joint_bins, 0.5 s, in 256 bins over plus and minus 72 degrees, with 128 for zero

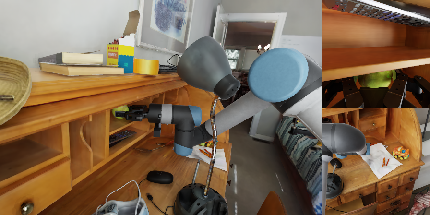R joints -206 -35 82 -223 -43 177, 850 -56 441, 93 37 -5, -37 93 0, 60. Camera 459 477 645, 38 -89 -26, -91 -41 10

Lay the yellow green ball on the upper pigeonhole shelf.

128 128 128 128 128 128 228
